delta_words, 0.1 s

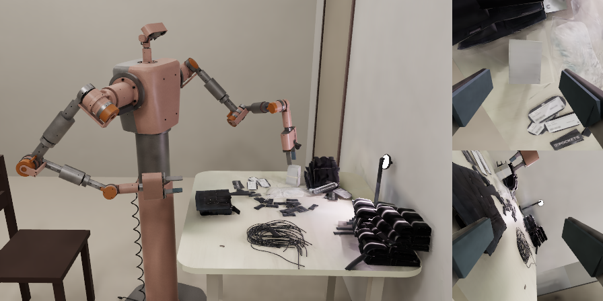R -205 775 1686, 98 0 18, 7 -92 -39, 70. L 334 782 2002, 15 99 -6, -41 1 -91, 69. Camera 917, 0 34 94, 100 0 0

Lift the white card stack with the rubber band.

R right 0 open 1 L right 2 down 1 tipaway 0 open 1
